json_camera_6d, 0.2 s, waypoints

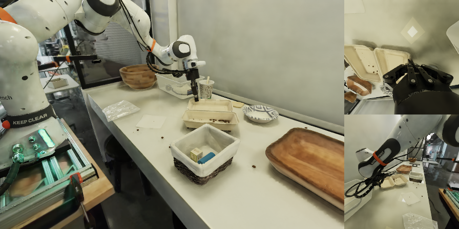R 141 -87 963, 19 97 12, 22 -17 96, 3. Camera 405, -5 -89 -46
{"arm": {"position": [0.141, -0.087, 0.963], "rotation": [-0.957, 0.158, 0.242, 0.216, -0.166, 0.962], "gripper": 0.003}}

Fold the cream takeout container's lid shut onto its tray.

{"arm": {"position": [0.134, -0.131, 0.927], "rotation": [-0.942, 0.136, 0.306, 0.205, -0.488, 0.848], "gripper": 0.000}}
